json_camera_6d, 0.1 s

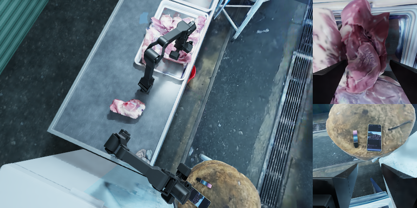R 127 413 788, 46 47 75, -56 81 -16, 46. L 145 -362 1066, -2 22 98, -44 88 -20, 86. Camera 1082, 0 -20 -98
{"right": {"position": [0.127, 0.413, 0.788], "rotation": [0.687, 0.345, -0.640, -0.560, 0.812, -0.164], "gripper": 0.046}, "left": {"position": [0.145, -0.362, 1.066], "rotation": [0.899, 0.430, -0.080, -0.437, 0.877, -0.202], "gripper": 0.086}}

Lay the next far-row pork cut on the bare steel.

{"right": {"position": [0.127, 0.413, 0.788], "rotation": [0.687, 0.346, -0.639, -0.561, 0.811, -0.164], "gripper": 0.046}, "left": {"position": [0.145, -0.360, 1.072], "rotation": [0.902, 0.424, -0.078, -0.431, 0.880, -0.202], "gripper": 0.086}}
